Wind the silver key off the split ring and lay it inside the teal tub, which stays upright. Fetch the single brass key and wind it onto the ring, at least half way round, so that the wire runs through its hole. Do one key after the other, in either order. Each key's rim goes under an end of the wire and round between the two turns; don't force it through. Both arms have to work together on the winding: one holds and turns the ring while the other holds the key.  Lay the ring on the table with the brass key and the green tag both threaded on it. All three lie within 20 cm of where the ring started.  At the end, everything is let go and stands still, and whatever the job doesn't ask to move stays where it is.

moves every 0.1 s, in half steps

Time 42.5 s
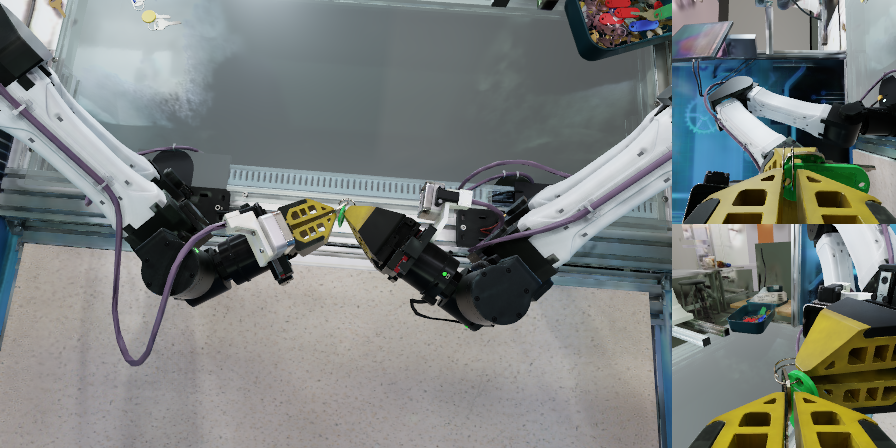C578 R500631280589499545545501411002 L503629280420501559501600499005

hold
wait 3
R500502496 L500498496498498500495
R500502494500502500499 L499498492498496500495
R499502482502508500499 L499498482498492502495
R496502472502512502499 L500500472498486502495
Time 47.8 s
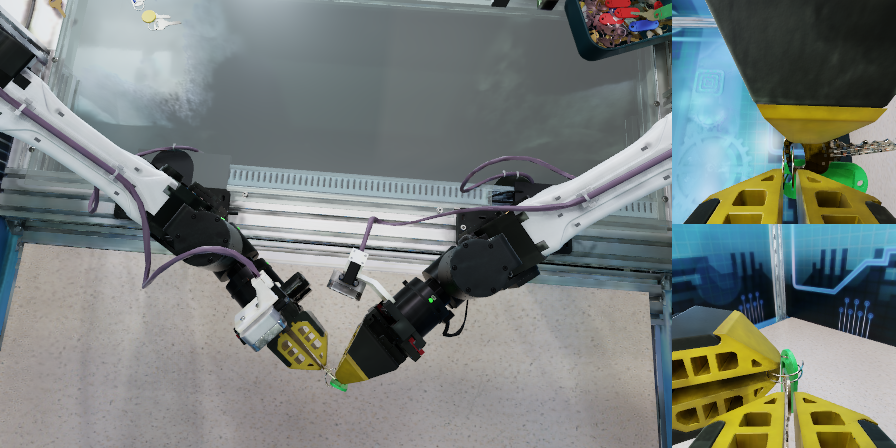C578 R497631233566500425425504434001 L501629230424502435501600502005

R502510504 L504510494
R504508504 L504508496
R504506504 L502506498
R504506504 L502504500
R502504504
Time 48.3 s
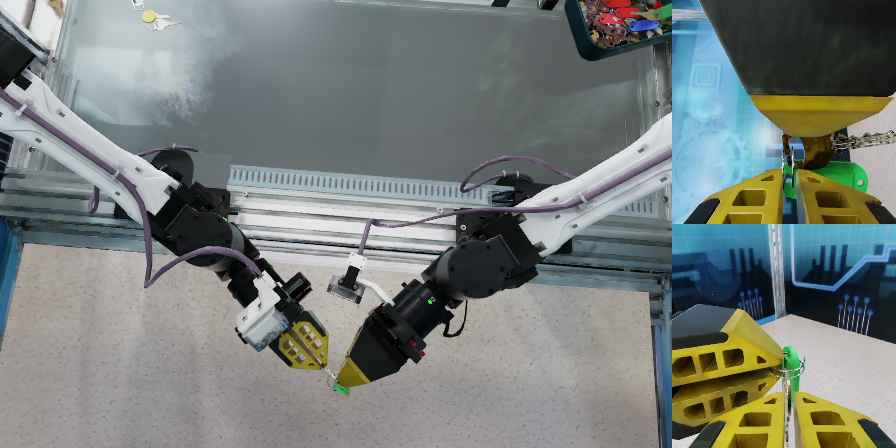C578 R497632234566501425425504434001 L502631229426502433501600502005

hold
L498500504
L496498504
L498498502
L498496500
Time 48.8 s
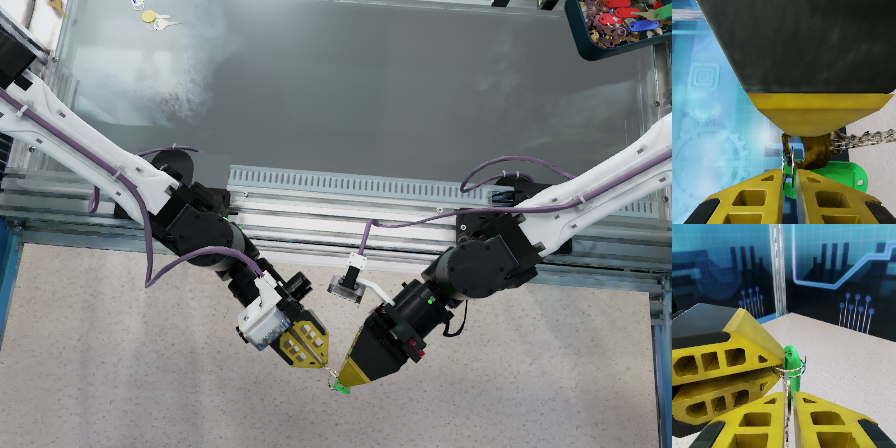C578 R497633234567501425425503433001 L502631229426503433502600502005

L498494500
L498496502
L498494502
L498494502
L498494502
L498496502
L498496502
L498496502
L498496502
L498496502
R500498498500500500514 L498496502
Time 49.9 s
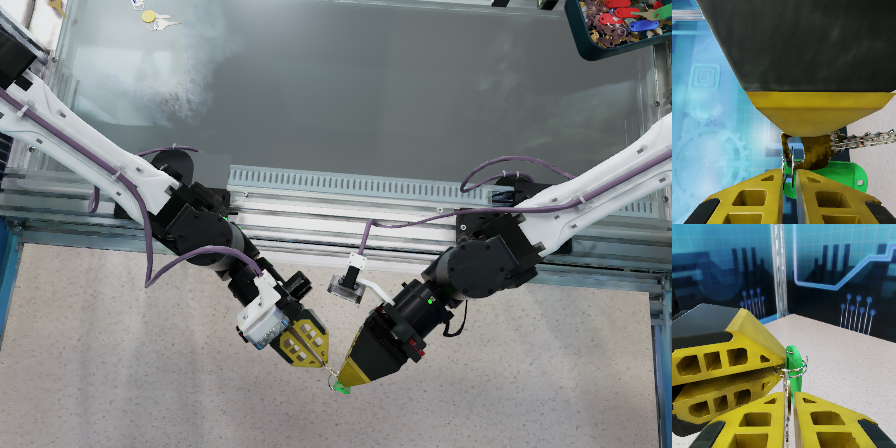C578 R497633234567501426426504433002 L502631229426503433502600502005

R500500498500500500505 L498496502
R500500498500500500507
R496504494 L504498496
R493506491502502500508 L513498483
R491506487506500498500 L520498472
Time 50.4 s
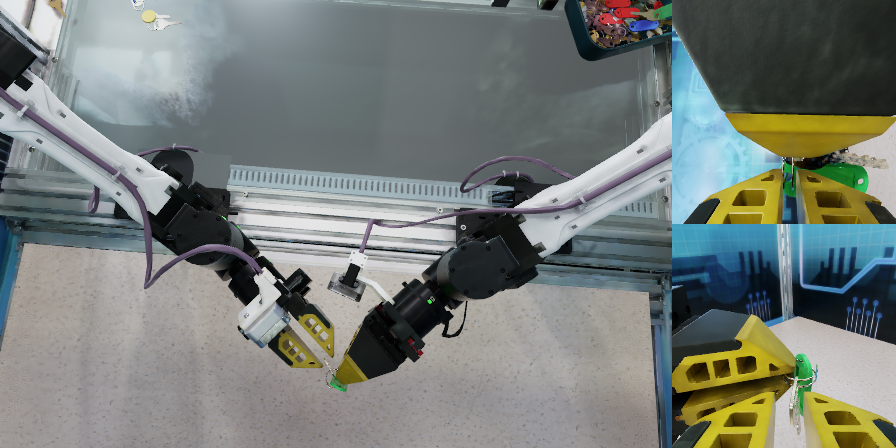C578 R498632235569499428428504431012 L502631229424503435502600502005

R491506485521490482500 L521498466498504500495
R491506485538482467500 L518498473498514500495
R493504492558472451500 L507498491498528500495
R498502504572462442500 L497498510498538500495
R503502516583458437500 L490498527498544500495
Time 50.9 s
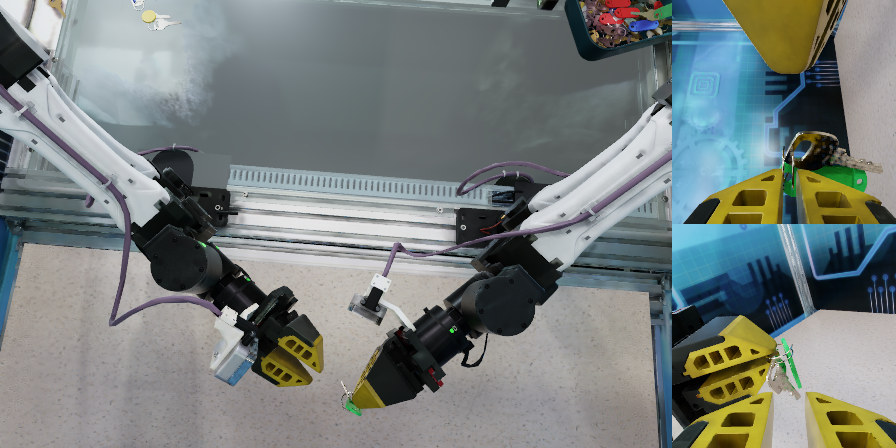C578 R495632231574499433437531429013 L505631224420503440502600502005

R506500524589454437500 L489498535498546500495
R507500534596454440500 L489498543498546500495
R505498538598454444500 L492498545498546500495
R505496542602454450500 L492498551500546500495
R506494546605456454500 L494498555500546502495
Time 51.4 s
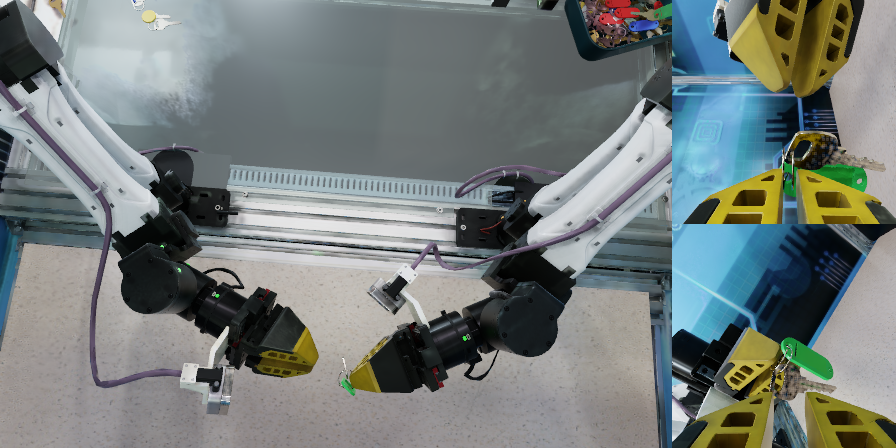C578 R494632235589499455477586453013 L504631230406503465502600502005

R506494546601458460500 L494498557500544502495
R506492546597460464500 L496498556500542502495
R507494536576470476500 L494502547500532500495
R510492527557480483500 L489504539502522500495
R511492517533490491500 L490506525504512498495
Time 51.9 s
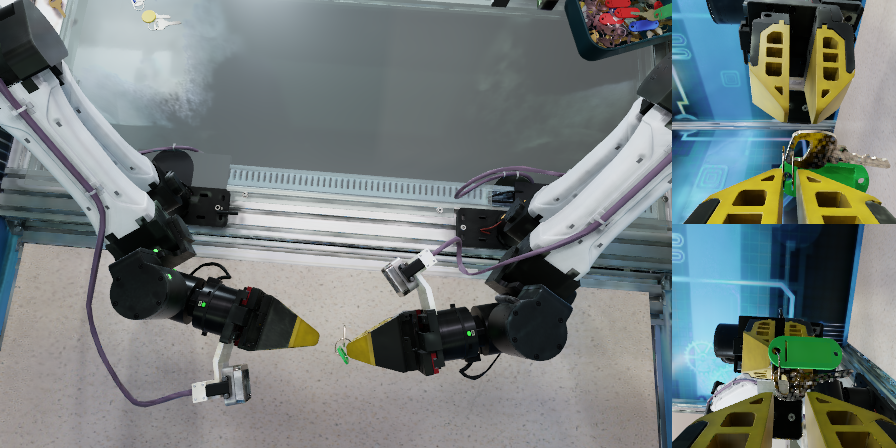C578 R496632242596499472500600495013 L503630238401501486501600500005

R511492509522496494500 L491508517504504498495
R506492506512498497500 L493508511
R504492500508500499500 L496508504
R502492498 L500508498
R502492498 L500508496
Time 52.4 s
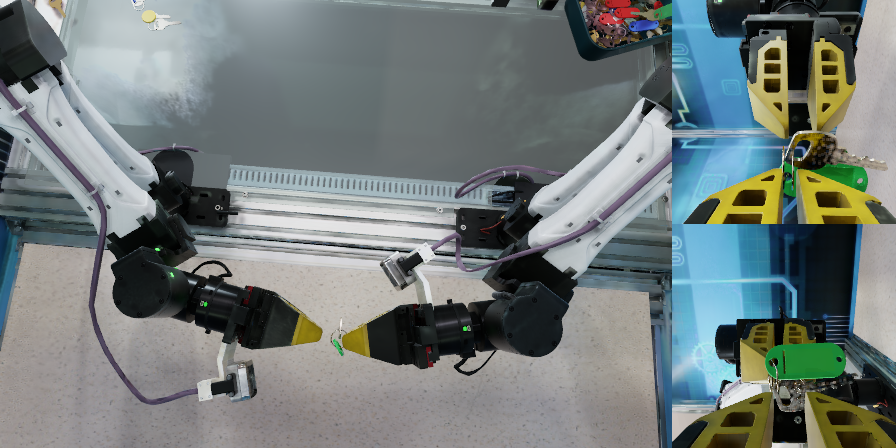C578 R496632243597499474501600500013 L502630241401501489501600500005

R502492498 L500508498
R502494498 L500508498
R502496496 L500508498
R502500496 L502508496
R500502496 L502508496
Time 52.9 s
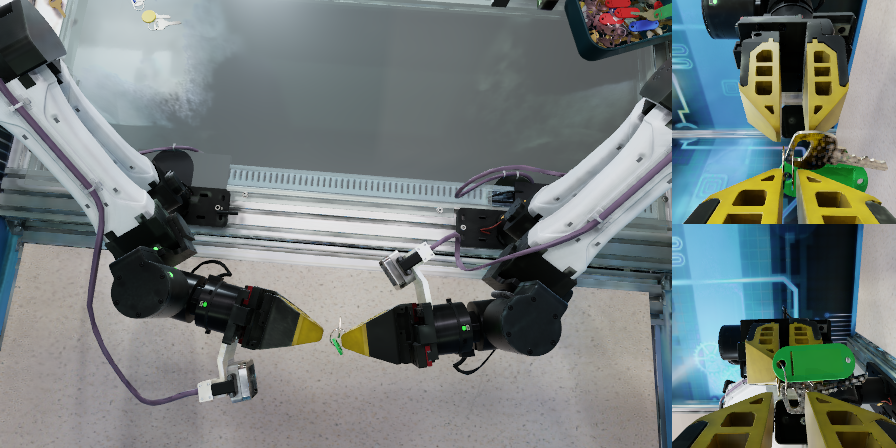C578 R497631243597499475501600502013 L502630241401501488501600500005

L502508498
L502508498
L502506500
L500504500
L500504502
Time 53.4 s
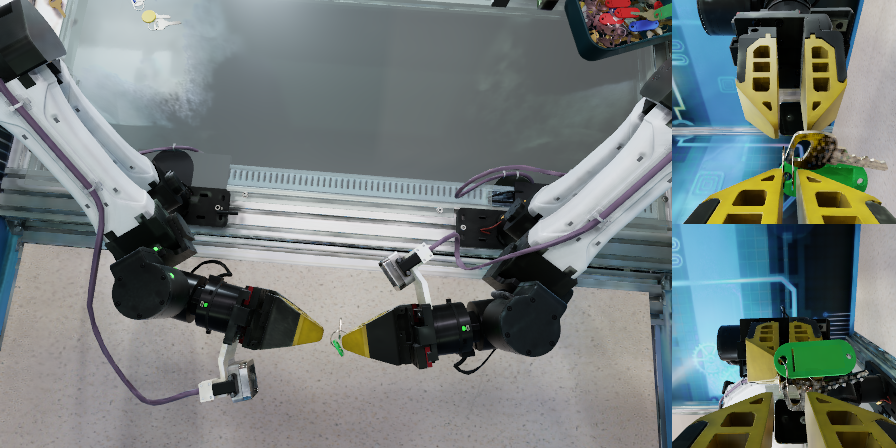C578 R497631243597500475501600503013 L502630240401502487502600501005

hold
hold
hold
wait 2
R502498500498502498500 L502498500
R506498500500504498500 L502496500500502502495
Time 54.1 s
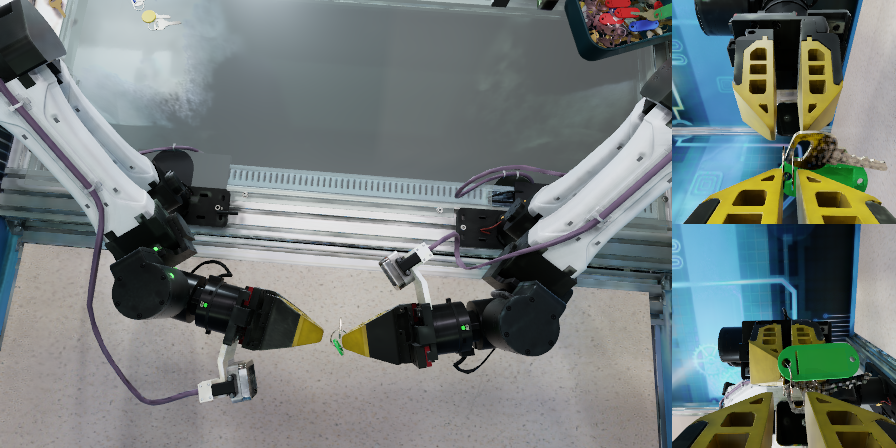C578 R497631242596500474501600503013 L502631240401502487502600501005

R510496501500506498500 L504496500498504502495
R516496503500508498500 L504496502
R516494503500508498500 L504494502498506502495
R512496501500508498500 L502494506498506502495
R508496499500506498500 L499494508498506502495
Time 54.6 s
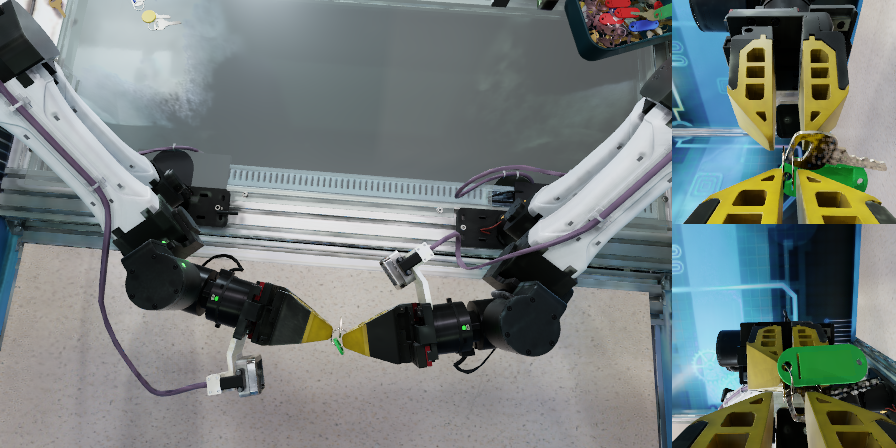C578 R499631243596500471501600503013 L502631241401502488502600502005

R504496500 L497494508
R504498500 L497494508
R504496502 L498494506
R502496504 L498494506
R502498504 L498494504
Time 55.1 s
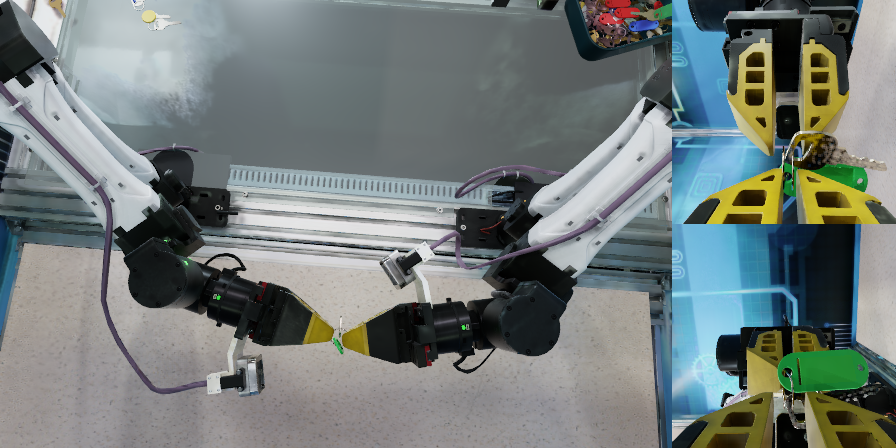C578 R500631243595500469501600503013 L502631241401502488502600502005

R502498504 L498494504
R502498504 L498494504
R502498502 L498494504
L498496504
L498494504
L498494504
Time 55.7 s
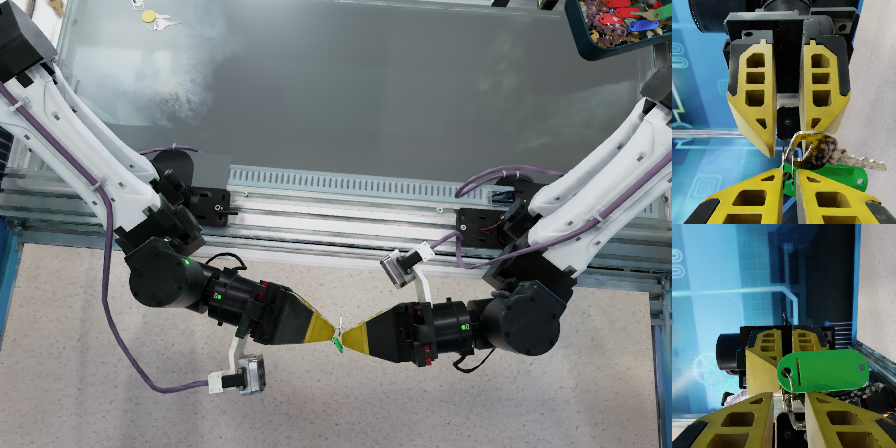C578 R500631243595500469501600503013 L502631241401502489502600502005

L498496502
hold
hold
hold
hold
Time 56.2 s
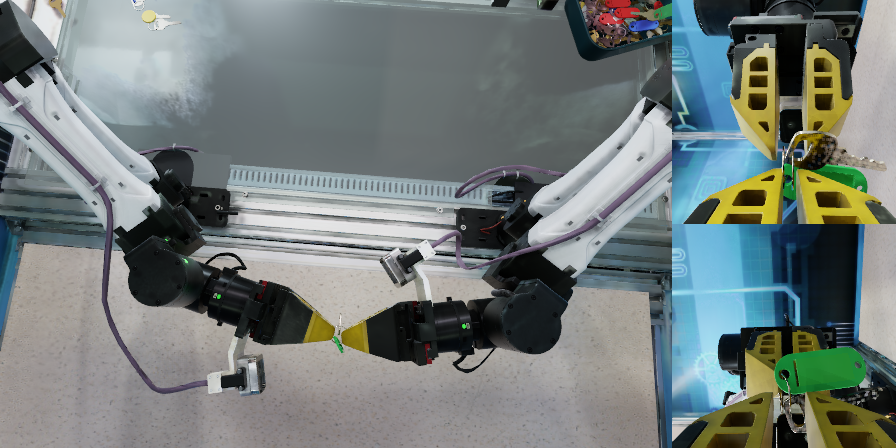C578 R500630243595499469502600502013 L502630242401500490500600500005

hold
hold
hold
hold
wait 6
R500500500500500500486
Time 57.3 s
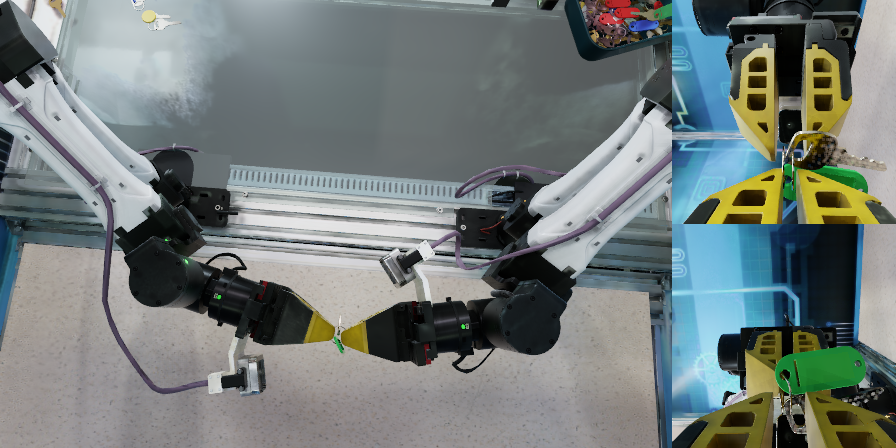C578 R500630243595499469502600502009 L501630242401501490501600501005

R500500500500500500486
R500502500500500500495
R500502500500500500495
R500500500500500500495
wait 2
R500502500 L500500498500500500508
R500502500
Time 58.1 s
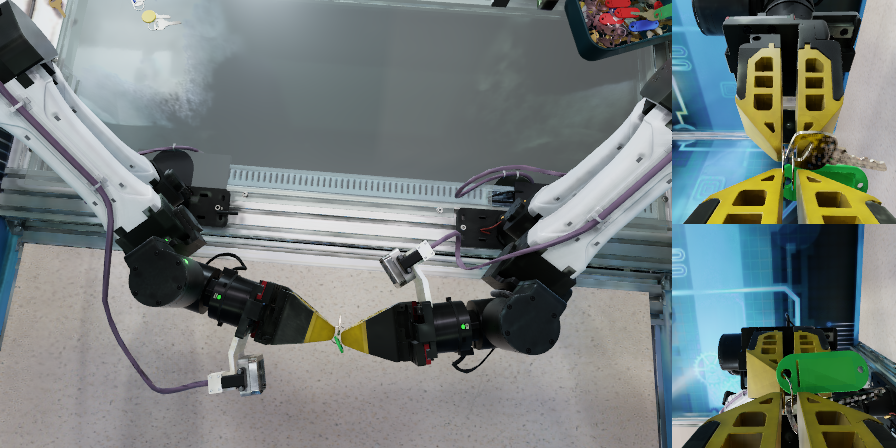C578 R500630243595499469502600502005 L501630242401501490501600501006

R498502500 L500500500500500500514
R496500500 L500500498500498498505
R490500495 L502500494504498500500
R481500487 L505498490506496500500
R476500474502510500495 L506500477528488504504
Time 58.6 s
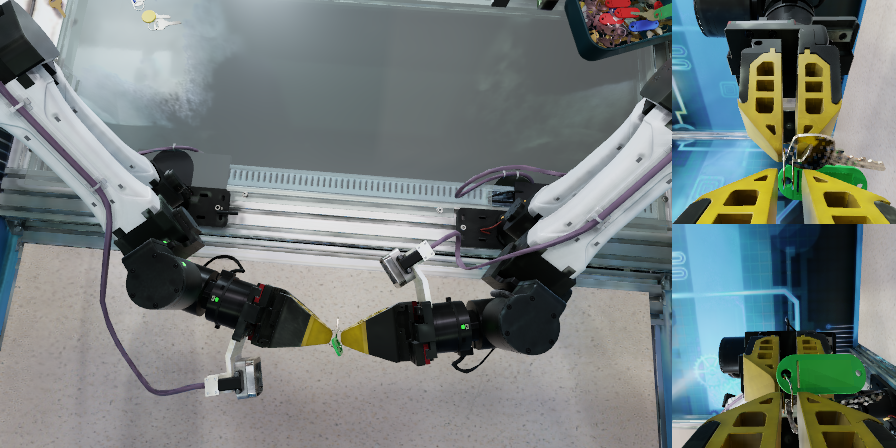C578 R499630242595499468502600502005 L501630242401501490501600501011

R473500466502518498495 L505502467549480506500
R479500462502526498495 L501504458571470512500
R478500454502534500495 L498504452586460517500
R476500450504542500495 L496506452594456525500
R476500448504546500495 L496506452597452530500
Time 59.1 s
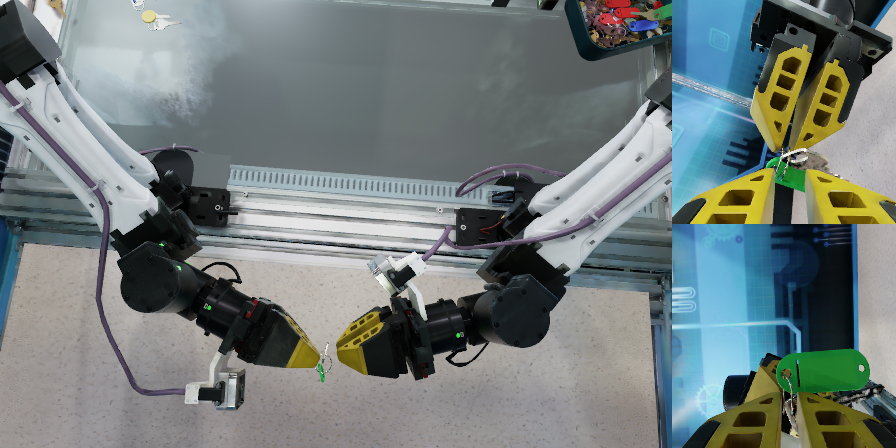C578 R495630235588498453503600503005 L500631237403501475490590543015

R478502454504546500495 L500508454597450534500
R479502458504548500495 L503508458597450538500
R479502464504550502495 L507508463594448545500
R478502470506552502495 L510508469592448549500
R478502478506554502495 L510510479591448555500
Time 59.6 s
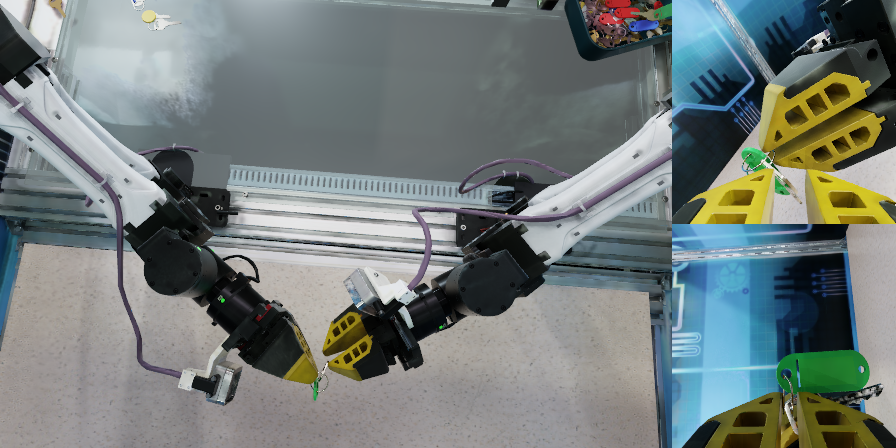C578 R495630230576499435504600502005 L497632235410502455464554576015

R475502484506554504495 L515506487587448559500
R480500496504548502495 L517504493570452553500
R480496504502542502495 L522498494556454548500
R484494505502532502495 L523496490537464533500
R488494505502520502495 L523494486522472522500
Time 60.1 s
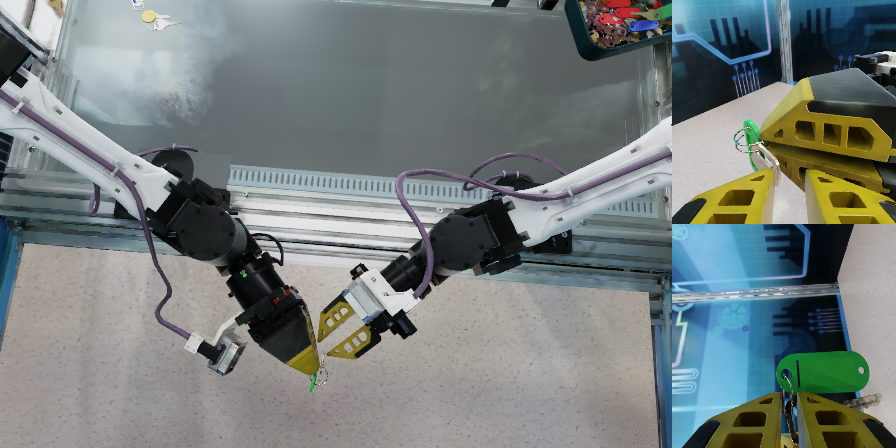C578 R495631232558500419504600503005 L496634239422504437438506578015

R490492501500512502495 L521492482509480513500
R490494497500508502495 L517492485505486510500
R490496497500506502495 L513494489500490506500
R494496498 L509494491500492506500
R494496498 L509494493498492504500
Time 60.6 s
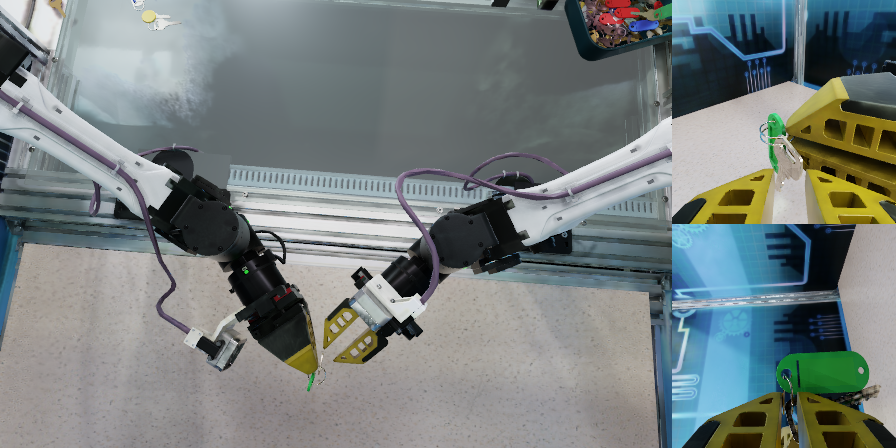C578 R494631232556500417504600503005 L498634237426503433433502574015

R494496498 L508494495498494504500
R496496500 L504494498
R496496500 L502496500
hold
hold
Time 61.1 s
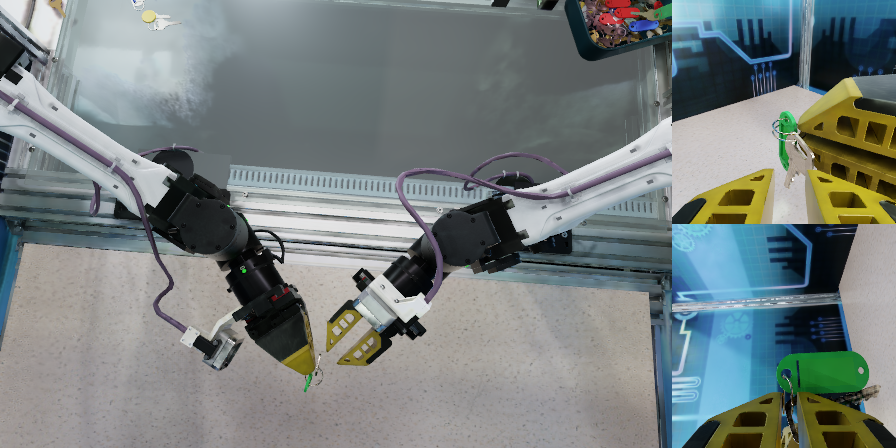C578 R493630232555500416504600503005 L499633236428501431431501572015

hold
hold
hold
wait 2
R504498504500498500495 L500502502
R508498505500496500495 L500502506502496500500
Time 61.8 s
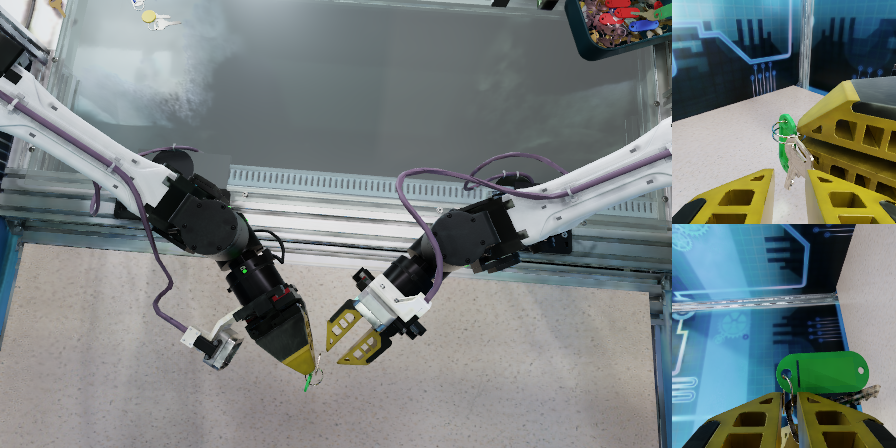C578 R494630232555501416503600503005 L499633237428501431431501572015

R515500511500492502495 L503500512502492500500
R517500515500488502495 L505500514502488500500
R519502517498486502495 L511500507502484500500
R520502519498486502495 L512500501502484500500
R522500520498486500495 L512500497502486500500
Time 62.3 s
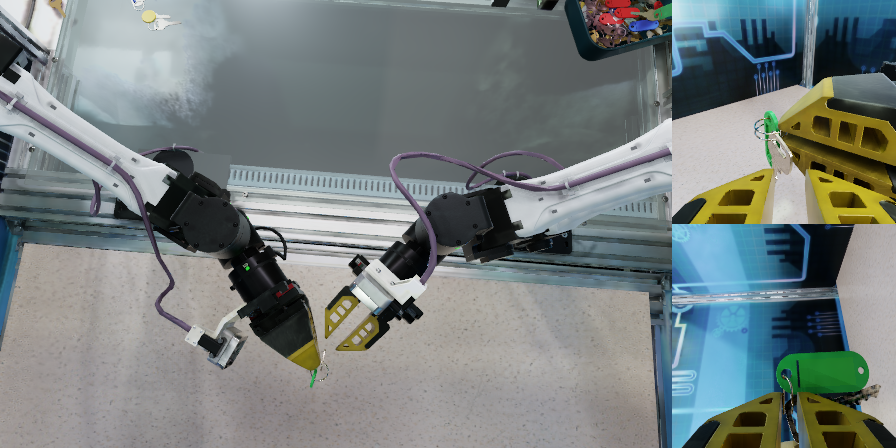C578 R495630234557501418502600503005 L499633240431501428428501569015

R522500522500488500495 L510500497502488500500
R518500519500490500495 L508500497502490500500
R515500515500492500495 L506500498502494500500
R511500511500494500495 L506500498
R509500507 L504500498
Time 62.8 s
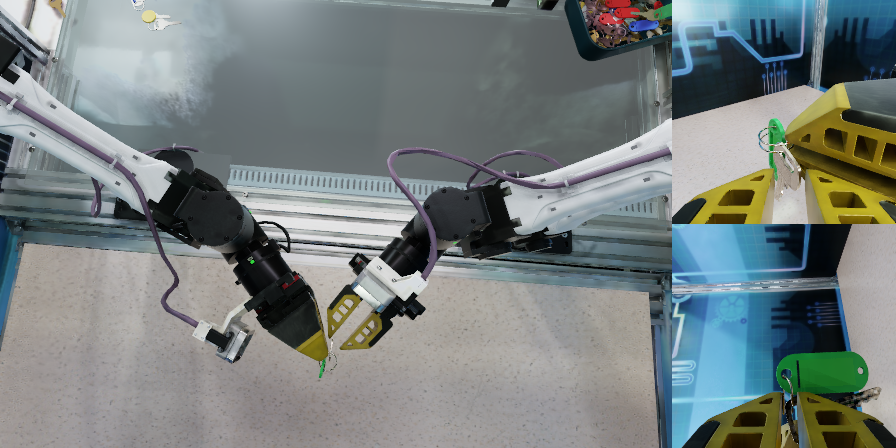C578 R497630236560501420502600503005 L500633240434501425425500566015

R507500508
R506500506
R506500506
R506500506
R506502506
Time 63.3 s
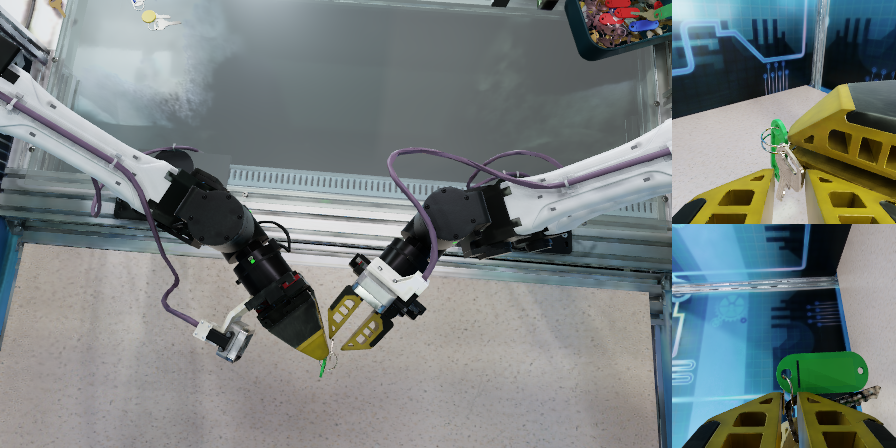C578 R498630236560501420501600503005 L500633240434501425425500566015

R506500506
R504500504
R504500504
R504500504
R504500504
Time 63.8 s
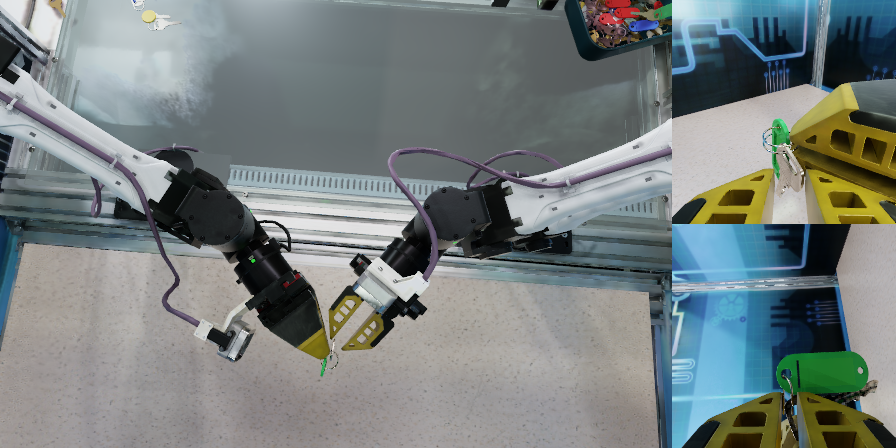C578 R498630237561501421501600503005 L500633240434502425425500566015

R504500502
hold
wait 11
L498496498
L498496500
L498496500
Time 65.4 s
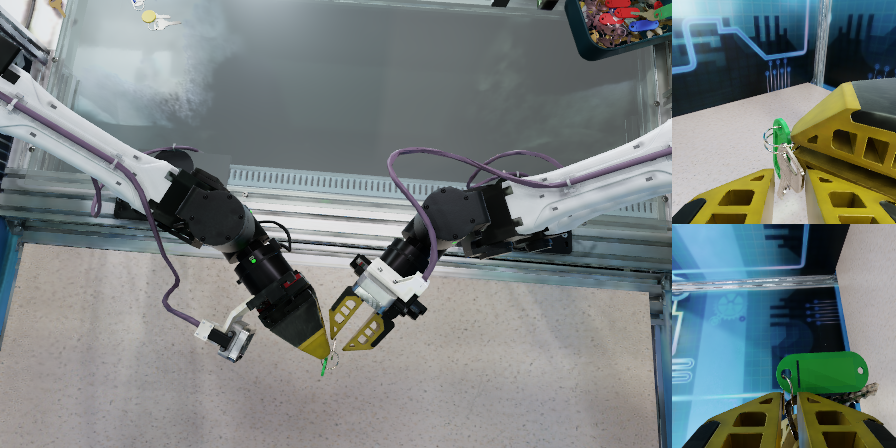C578 R498630237561502421501600503005 L500634240435503424424501565015

L498496500
L498496500
L498496500
L498496500
R502500504500496500495
R502500504
R502502504
R502500504
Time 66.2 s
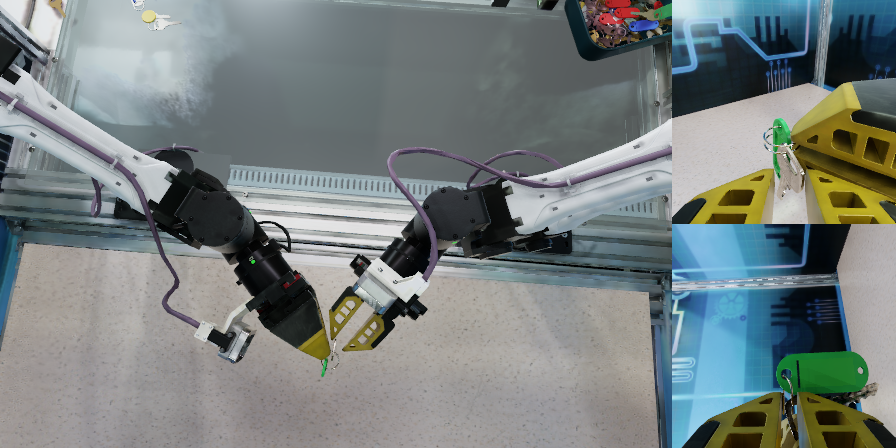C578 R498630237561501421501600503005 L500633240435502424424500565015

R502500504
R502502504
R502500504
R502502504
R502500504
R502500504
R502500504
R502502504
R502500504
R502500504
R502500504
R502500504
R504500504
R502500504 L498496500
R502500504
R502500504
R502500504
R504500504
R504500504
R502500504
R502500504
R504500504
R504500504
R504500504500496500495
R504498504
R504500504
R504500504
R504500504
R504500504 L498496500
R504500506
R504500504
R504500504
R504500506
R504500504
R504500504
R502500502 L498498500498500502494
R502500500 L498498498498500502494
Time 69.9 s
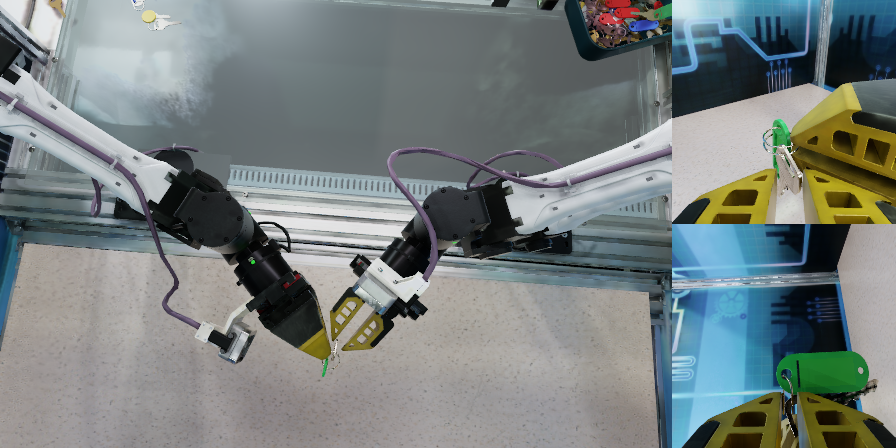C578 R498630237562501422501600503005 L500633240435502424424500565012

R500500498 L498498498500502502488
R496500496 L498498498500502502491
R494500494
R494500494 L496498502
R494500494 L496498502
